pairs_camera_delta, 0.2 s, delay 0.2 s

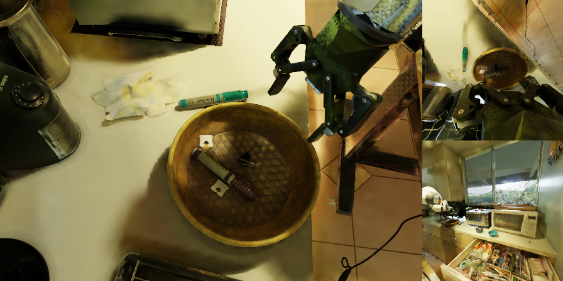R 116 -35 447, -35 60 72, 52 77 -39, 89. Camera 516, 2 -46 -89

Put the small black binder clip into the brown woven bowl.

position x=+2 y=-2 z=+1 rotation rx=+0.8 ry=+0.4 rz=-0.8
